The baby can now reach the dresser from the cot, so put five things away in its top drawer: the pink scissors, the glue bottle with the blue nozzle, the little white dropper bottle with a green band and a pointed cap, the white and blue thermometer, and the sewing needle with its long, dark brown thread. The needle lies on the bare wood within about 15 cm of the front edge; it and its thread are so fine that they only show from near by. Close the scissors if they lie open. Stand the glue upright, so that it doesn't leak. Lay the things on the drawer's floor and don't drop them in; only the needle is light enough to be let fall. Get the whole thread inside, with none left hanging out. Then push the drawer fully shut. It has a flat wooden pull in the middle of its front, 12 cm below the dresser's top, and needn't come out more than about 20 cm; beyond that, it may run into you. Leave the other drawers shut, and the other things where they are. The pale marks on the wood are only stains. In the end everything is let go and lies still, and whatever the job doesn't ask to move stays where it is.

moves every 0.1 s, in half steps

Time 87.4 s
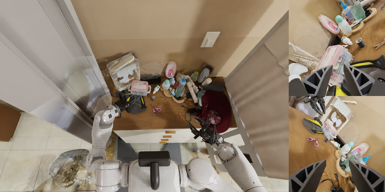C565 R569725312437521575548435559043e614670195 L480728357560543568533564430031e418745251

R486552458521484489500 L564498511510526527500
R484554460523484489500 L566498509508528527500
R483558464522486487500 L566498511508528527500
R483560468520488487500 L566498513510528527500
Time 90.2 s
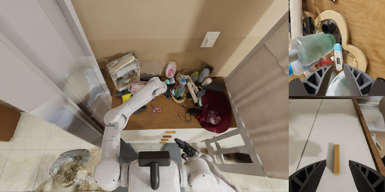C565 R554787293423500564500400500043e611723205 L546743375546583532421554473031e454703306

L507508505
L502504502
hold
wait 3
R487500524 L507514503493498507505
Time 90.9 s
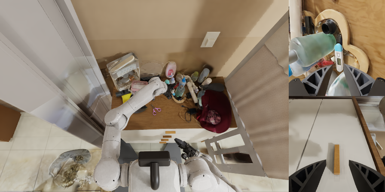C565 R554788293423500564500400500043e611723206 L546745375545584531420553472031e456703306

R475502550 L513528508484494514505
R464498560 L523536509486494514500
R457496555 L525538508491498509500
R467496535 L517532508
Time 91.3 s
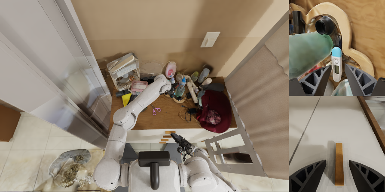C565 R547788304423501564499400500043e608729209 L549752377537589525417544466035e468700306

R481494519 L511520506
R491498505500500500460 L507510503500498500465
R494496503500500500460 L504504499500500500465
R498498500500500500473 L502502500500500500480
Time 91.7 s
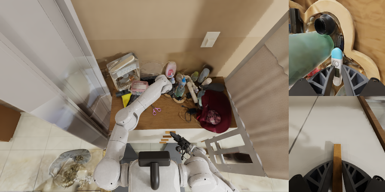C565 R545788305423500564500400500014e607730209 L551754378537590525417544466019e470699305

R500502500500500500488 L500502500500500500481
R500500486500500500488 L500502500500500500481
R498500472498500500487 L500502500500500500481
R499500450 L494476487
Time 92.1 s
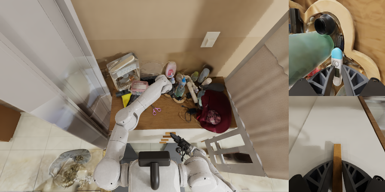C565 R545788302424500565500400500014e608729207 L550753377537590525417544465019e469699305

R499500437 L488450473
R498502432 L482442462
R499502434 L476448457
R499500434 L469462452e432488508
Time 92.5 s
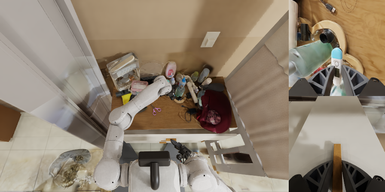C565 R545788289424500565500400500014e609724202 L547744368537590524417544465019e460700307

R499502434 L464472449498498500490e430482506
R499502434e510472488 L456482450
R499502434e510472488 L458488445498498502490
R498502432 L456500444494496503490
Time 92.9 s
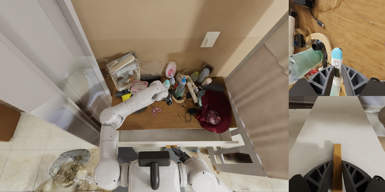C565 R546788277424500565500400500014e610719199 L539741357535591523417542463019e448698307

R498500432 L456502446494496501490e436482493
R498502458 L473502469e455470498
R499502462 L471498480
R499502462 L471498468498498502490
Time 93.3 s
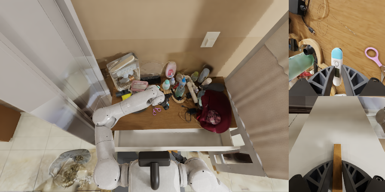C565 R546788268424500564500400500014e610716197 L533741349535591522418541460019e439695306

R499500454 L471502466
R498502470 L483502482e475470497
R499502478 L486502484498498500490e477462497
R499502478 L480496489
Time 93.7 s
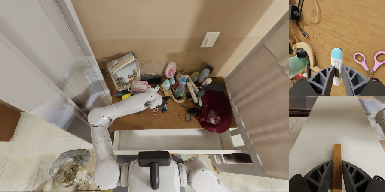C565 R546788263423500564500400500014e609714195 L530742344534592520418539459019e434692305

R498502474 L486496486
R499502478 L488498488
R497502480 L490500489498498500490e488474498
R497502482 L490500489e488468498
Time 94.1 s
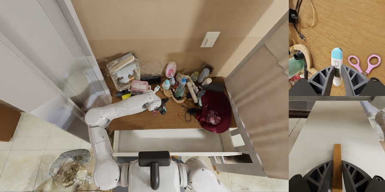C565 R546788260423500564500400500014e609713194 L528742341534592520418539458019e431690304

R497502482 L487496494
R497502482 L489498492
R497502482 L493498493
R498502488 L497498496e498484498
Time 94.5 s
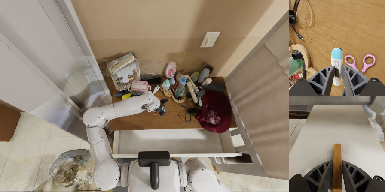C565 R546788258423500564500400500014e609713194 L527742339534592520418539458019e429687303

R499502492 Le500484500
R499502494 L496496503
R499502494
R499502494
R499502494
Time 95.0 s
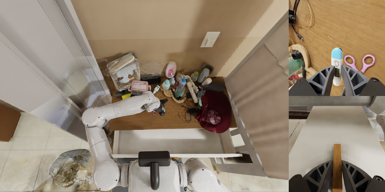C565 R546788258423500564500400500014e609713194 L526742339533592520418539458019e429686303

R497500494
R497500496
hold
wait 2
R500500498500500500529 L482502476496496503490
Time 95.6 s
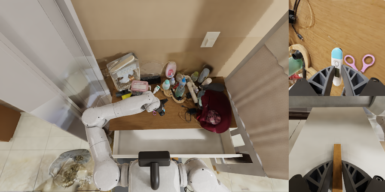C565 R545788257423500564500400500017e609712193 L526742339533592520418539457019e428686303

R500500498500500500529 L463502453495494505490
R502500502502500500522 L458502449495496505490
R526492486502500498529 L457502452495494505490
R546484469500500498525 L454502448495492505490e463476479
